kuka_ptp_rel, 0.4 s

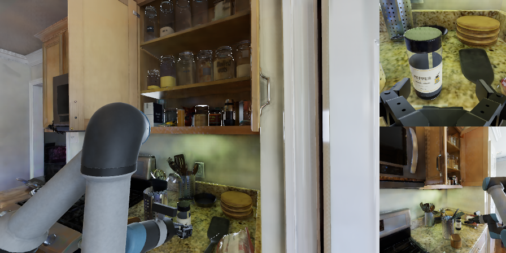R joints -235 -45 140 -241 -43 -26, 524 -199 114, 92 -4 -38, -5 -100 -1, 85. Camera -29 -500 518, 91 42 0, 42 -91 -1

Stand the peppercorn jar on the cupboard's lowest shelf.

PTP_REL {A1 0.14, A2 -1.07, A3 -4.26, A4 15.72, A5 7.93, A6 -12.71}
GRIP(85.0)
